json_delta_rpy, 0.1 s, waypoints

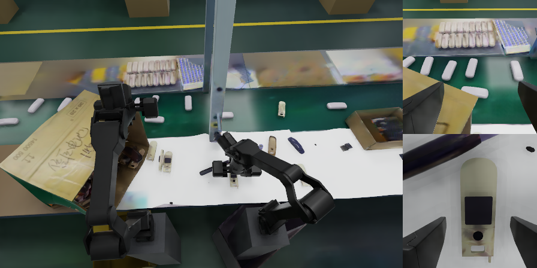R 198 -125 42, 10 -1 -100, -4 -100 0, 55. L 353 235 336, 86 1 -51, 1 -100 -1, 63. Camera -154 27 894, 55 -3 -84, -5 -100 0

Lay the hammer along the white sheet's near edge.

{"right": {"position": {"x": -0.3, "y": -0.5, "z": 7.2}, "rotation": {"roll": -0.1, "pitch": -0.1, "yaw": -0.6}}, "left": {"position": {"x": -0.1, "y": -0.3, "z": 0.2}, "grip": 0.74}}
